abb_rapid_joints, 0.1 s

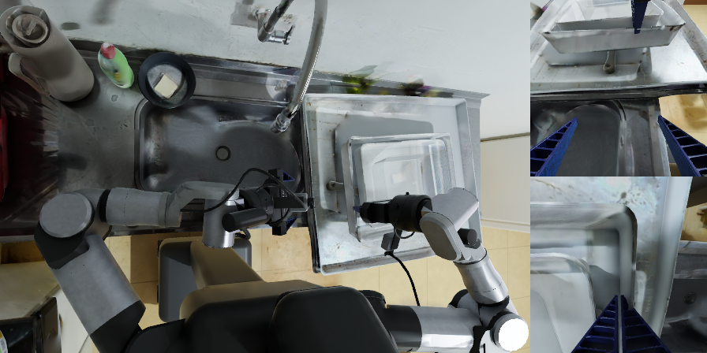R joints 32 -98 -48 -128 71 -87 -62, 228 -346 129, -9 10 -99, -9 99 11, 6. L joints -67 46 -59 -130 62 45 77, 259 -144 134, 6 -85 -53, -100 -7 0, 103. Camera 304 191 897, 2 -31 -95, 0 -95 31
T_ROB_R: MoveAbsJ [32.3,-97.9,-48.0,-128.0,71.3,-86.8,-62.3], vmax, fine, tool0;
T_ROB_R: g_MoveTo 5.8;
T_ROB_L: MoveAbsJ [-66.6,46.0,-58.9,-129.6,62.2,44.8,77.2], vmax, fine, tool0;
T_ROB_L: g_MoveTo 103.4;

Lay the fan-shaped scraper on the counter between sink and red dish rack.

T_ROB_R: MoveAbsJ [33.2,-96.9,-49.2,-125.5,71.0,-88.2,-64.8], vmax, fine, tool0;
T_ROB_R: g_MoveTo 0.0;
